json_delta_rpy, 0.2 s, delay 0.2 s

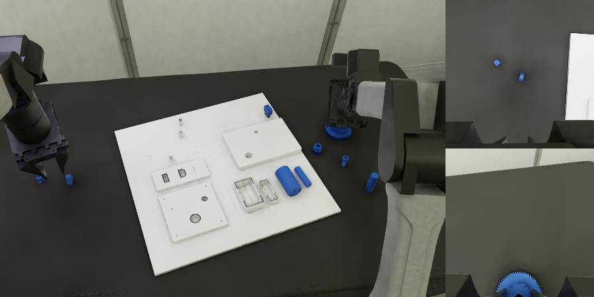R 510 -378 24, 68 -17 -71, -24 -97 0, 30. L 376 220 142, 34 9 -94, 26 -96 0, 26. Camera -121 -5 711, 66 -10 -75, -16 -99 -1

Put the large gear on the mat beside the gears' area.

{"right": {"position": {"x": 0.4, "y": 0.7, "z": 0.1}, "grip": 0.20}, "left": {"grip": 0.35}}
